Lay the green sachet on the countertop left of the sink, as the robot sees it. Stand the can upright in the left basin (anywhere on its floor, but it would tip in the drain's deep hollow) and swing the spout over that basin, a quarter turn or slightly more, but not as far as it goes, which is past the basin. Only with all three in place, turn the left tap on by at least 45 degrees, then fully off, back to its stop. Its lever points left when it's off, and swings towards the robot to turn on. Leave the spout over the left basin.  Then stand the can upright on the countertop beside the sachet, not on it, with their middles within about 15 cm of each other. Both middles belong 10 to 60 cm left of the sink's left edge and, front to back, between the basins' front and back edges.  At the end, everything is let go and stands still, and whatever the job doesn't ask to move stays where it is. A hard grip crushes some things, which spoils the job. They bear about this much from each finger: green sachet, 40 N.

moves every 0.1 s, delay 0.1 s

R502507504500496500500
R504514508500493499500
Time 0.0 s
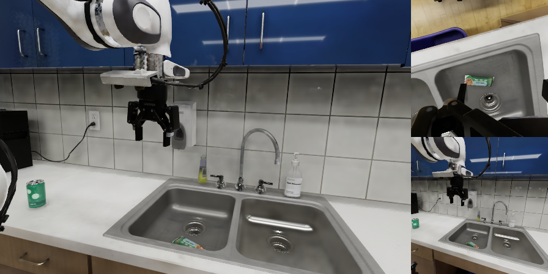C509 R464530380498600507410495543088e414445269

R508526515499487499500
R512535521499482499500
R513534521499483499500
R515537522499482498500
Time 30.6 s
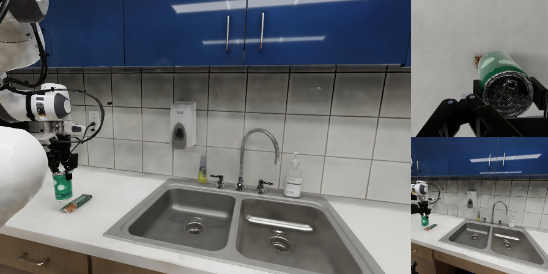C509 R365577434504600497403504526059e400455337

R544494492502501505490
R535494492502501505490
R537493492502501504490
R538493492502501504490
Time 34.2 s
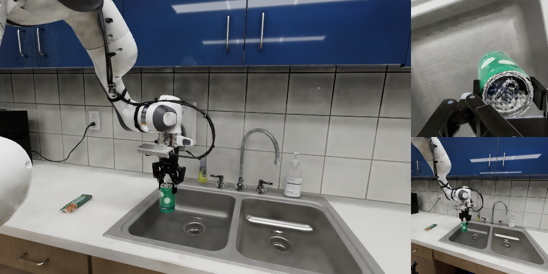C509 R467586429500600494412502548059e427455342

R513540508504499501490
R510541509504499501490
R508545508504499501490
R506547508504499501490
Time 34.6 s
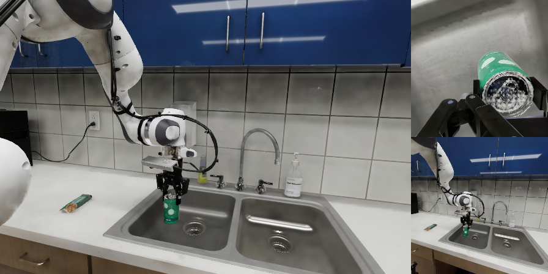C509 R469598429500600494412503548059e428461349

R505547508504499502490
R504537508504499502490
R505532508504499501490
R505526508504499501490
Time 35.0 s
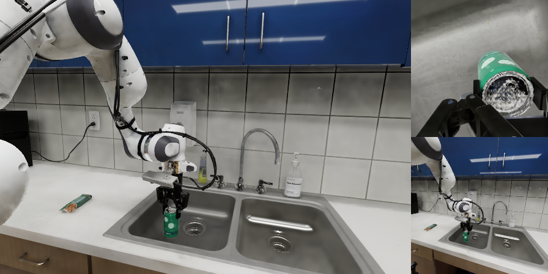C509 R469611429499600494412502548059e430467355

R504522508504499501490
R504519508504499501490
R504516507504500501490
R505513507504500501490
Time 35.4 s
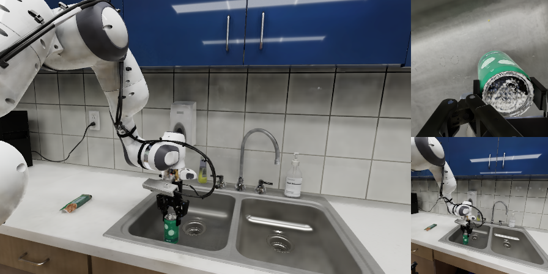C509 R469617430500600494412503548059e430471358

R505511506504500501490
R504510506504499501490
R504510506504499501490
R504510506504499501490
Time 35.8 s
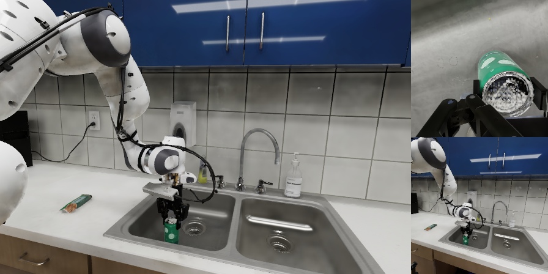C509 R469621430500600493412503548059e431473360

R504507506504500501490
R504504506504500502490
R504502505504500502490
R504502505504499501490
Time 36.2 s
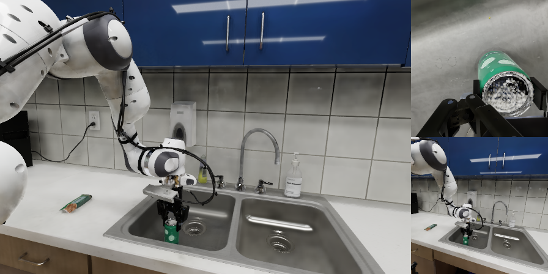C509 R469622430499600494412503548059e431474361

R503502504504499501490
R503502504504499501490
R503502502503500501490
R502502501
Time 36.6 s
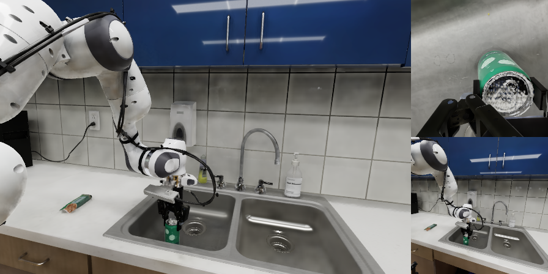C509 R470622431499600496412501548059e432474361

hold
hold
R499501498
R499501498
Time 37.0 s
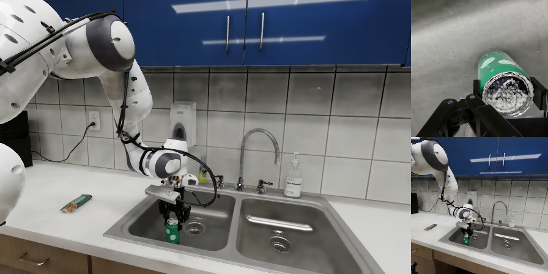C509 R470622432498600497412500548059e433474361

R499501498
R499501498500500500529
R499501498500500500529
R499501498500500500529
R499500498500500500521
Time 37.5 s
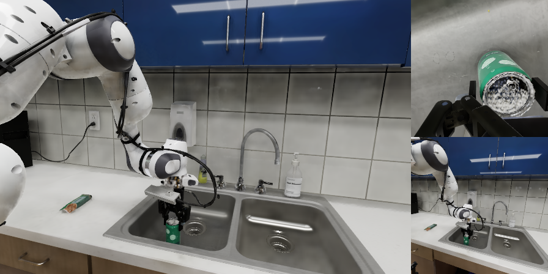C509 R470623431498600497412500548077e433475361

R500498499500500500511
R500496500
R500496500
R500496500
R500496500
R500496500
R500496500
R500497499
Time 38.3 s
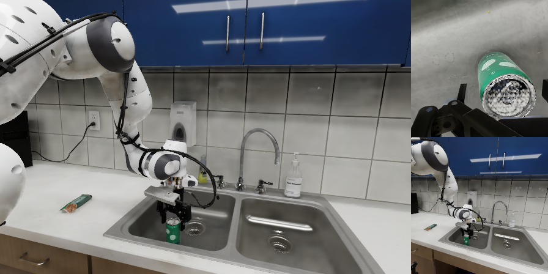C509 R470623432499600498412500548087e433475361

R500498499
R500499498
R500500497
R500500497
R500500498
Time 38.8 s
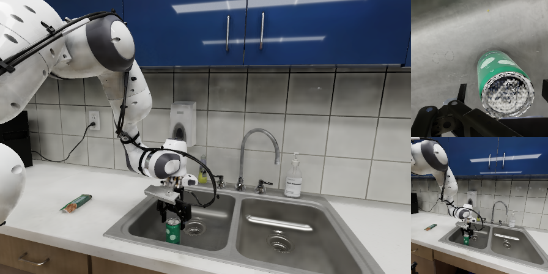C509 R470622432498600498412500548087e433474361

hold
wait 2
R500489499
R500479499
R501458499
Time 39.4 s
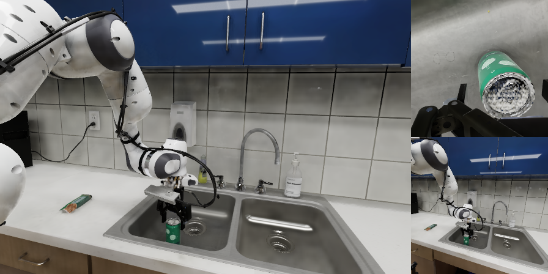C509 R470621432498600498412500548087e432472359

R501441499
R507433499501500498500
R512431498502500496500
R523439498504502493500
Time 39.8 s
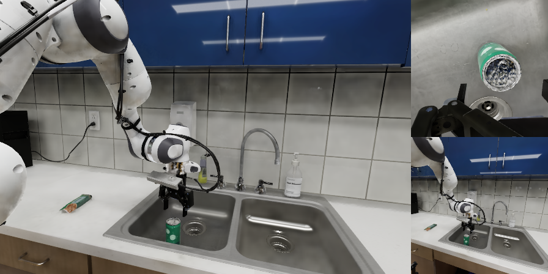C509 R473604433498600500412498547087e432465353

R531448498506504491500
R538462499507505490500
R541472501508505489500
R541480504509505489500
